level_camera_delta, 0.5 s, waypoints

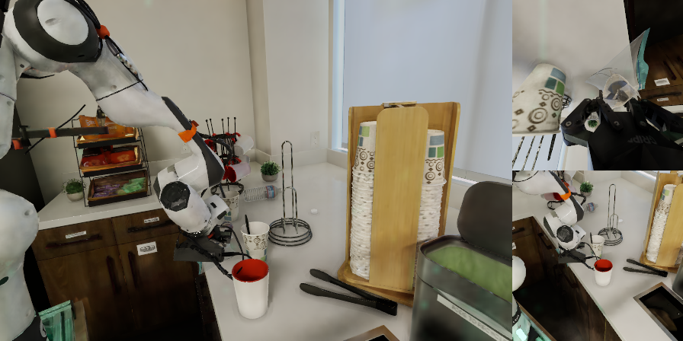R -157 458 788, 12 75 65, -98 1 17, 45. Camera 503, -2 27 96, 100 7 0

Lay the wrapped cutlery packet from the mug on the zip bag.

R500511506502499500461
